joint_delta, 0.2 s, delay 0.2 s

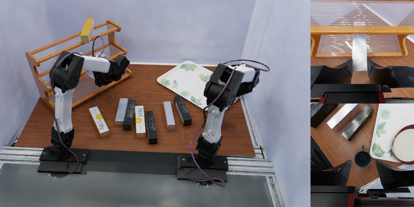R joints -36 89 64 -73 -45 -100, 250 -373 128, 34 61 -71, 87 -49 0, 85. L joints -31 108 75 -35 -62 -66, 409 220 121, 60 66 -45, 75 -67 1, 40. Camera -719 -123 1005, 74 3 -67, 5 -100 1

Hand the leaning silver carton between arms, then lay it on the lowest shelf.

R497521439575497489502 L545528423690504602460
